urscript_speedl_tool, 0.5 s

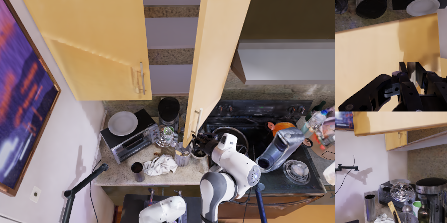R 134 855 515, -47 47 75, -85 0 -53, 12. Camera 1528, 0 79 61, 100 0 0

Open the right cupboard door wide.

speedl(in_tool([0.061, -0.079, -0.109, -0.18, 0.03, -0.09]), a=5)
rq_move(254)
